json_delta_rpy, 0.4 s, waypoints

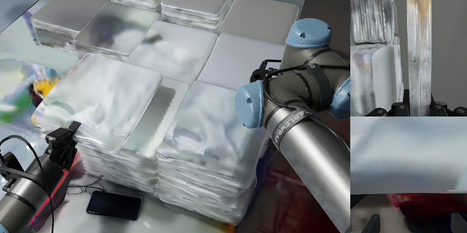R 117 -599 258, 0 0 -100, -4 -100 0, 87. L 580 -419 280, 2 -100 0, 0 0 100, 21. Camera 151 0 971, 24 -60 -76, -93 -37 0

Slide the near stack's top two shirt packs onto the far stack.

{"right": {"position": {"x": 5.9, "y": 0.4, "z": -35.0}, "rotation": {"roll": 0.1, "pitch": 0.1, "yaw": 0.0}, "grip": 1.00}, "left": {"position": {"x": 0.0, "y": 0.0, "z": 0.1}, "grip": 0.00}}
